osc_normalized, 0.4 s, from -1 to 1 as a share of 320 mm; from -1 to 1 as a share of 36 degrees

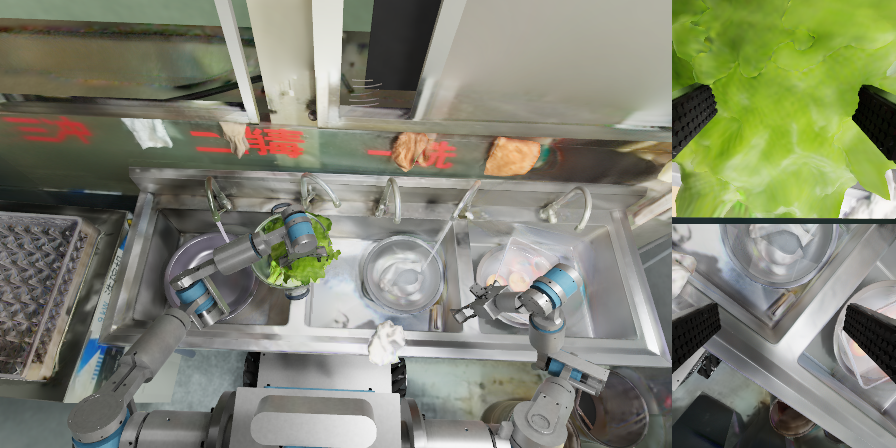R 342 -399 182, 23 6 -97, 61 -79 10, 93. L 464 73 76, -5 -3 -100, 30 -95 1, 83. Camera 70 -18 1277, 42 0 -91, 3 -100 2

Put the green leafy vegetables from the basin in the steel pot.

[0.000, 0.000, 0.000, 0.000, 0.000, 0.000, -0.99, -0.001, 0.029, -0.025, 0.042, -0.114, -0.103, 0.06]
